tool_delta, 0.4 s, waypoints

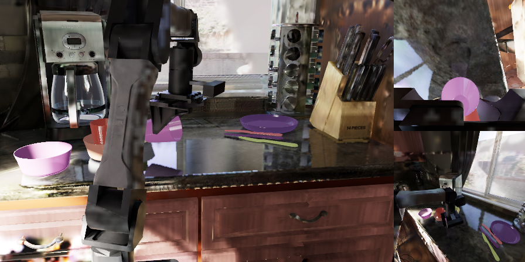R -87 222 829, -6 100 1, -35 -1 -94, 68. Camera 298, 0 27 96, 100 0 0

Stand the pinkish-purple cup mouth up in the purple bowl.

R477584399535499459489
